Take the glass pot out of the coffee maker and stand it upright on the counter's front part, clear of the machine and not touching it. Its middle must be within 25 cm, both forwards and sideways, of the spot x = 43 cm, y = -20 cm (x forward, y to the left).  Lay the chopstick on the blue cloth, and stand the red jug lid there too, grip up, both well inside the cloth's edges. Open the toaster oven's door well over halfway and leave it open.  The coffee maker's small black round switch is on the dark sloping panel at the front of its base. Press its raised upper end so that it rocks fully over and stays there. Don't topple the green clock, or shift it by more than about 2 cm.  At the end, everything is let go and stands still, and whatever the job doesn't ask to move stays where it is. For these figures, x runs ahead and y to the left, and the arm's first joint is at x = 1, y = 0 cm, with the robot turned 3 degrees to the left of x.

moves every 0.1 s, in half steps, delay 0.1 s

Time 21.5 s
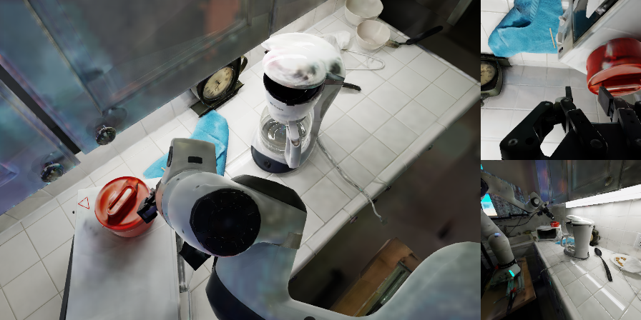C563 R463653312457578545430503429040e597590234

R458484457511488517500
R461486461509488516500
R466490465509488514500
R472494468508490512500
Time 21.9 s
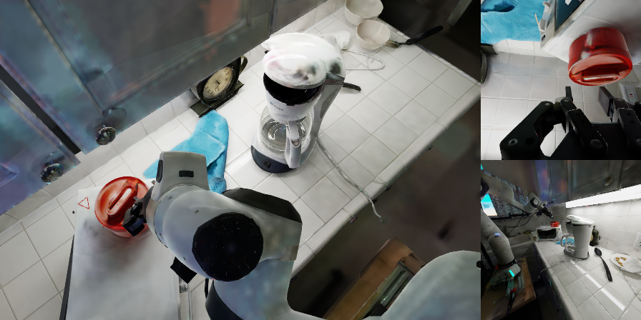C563 R457650308449573545434501425040e597591234

R477496473506492509500
R479498473504494509500
R479498475504494509500
R479498475504494509500
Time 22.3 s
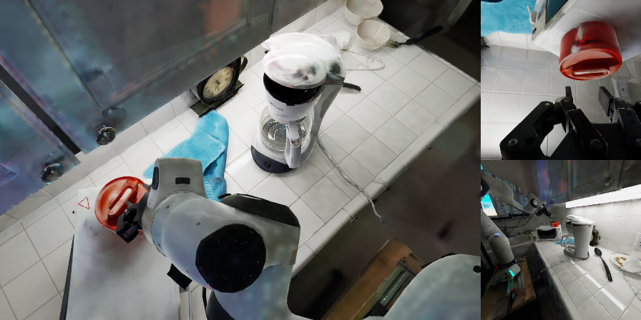C563 R454648305445570545436500423040e597591234

R479500475504492509500
R484502480505494507500
R487506485503496505500
R490508488
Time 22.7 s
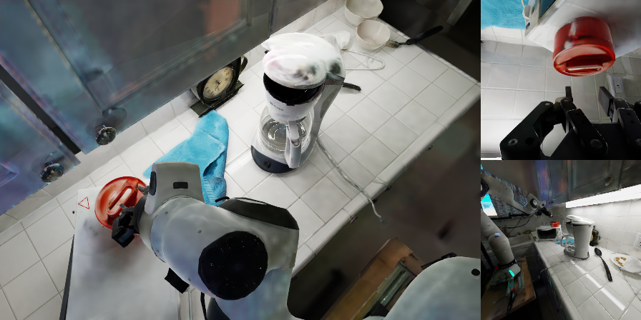C563 R452647304443569545438500422040e597591233

R490508488
R492508488
R492508488
R493508493
